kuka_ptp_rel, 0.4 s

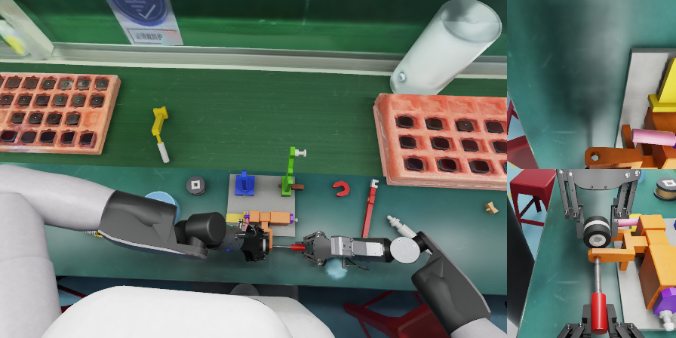R joints -38 60 -4 -106 21 -18 58, 185 -161 66, 1 87 -50, 100 -3 -2, 15. L joints -71 34 109 -125 110 -45 -11, 187 -57 93, -2 -52 -85, 100 1 -3, 34. Camera 142 -32 841, 33 1 -94, 4 -100 0

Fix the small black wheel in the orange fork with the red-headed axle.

R: PTP_REL {A1 -0.37, A2 -0.03, A3 0.23, A4 -0.06, A5 -0.05, A6 -0.19, A7 -0.25}
R: GRIP(0.0)
L: PTP_REL {A1 0.41, A2 -0.43, A3 0.46, A4 0.62, A5 0.37, A6 0.15, A7 -0.21}
L: GRIP(17.8)
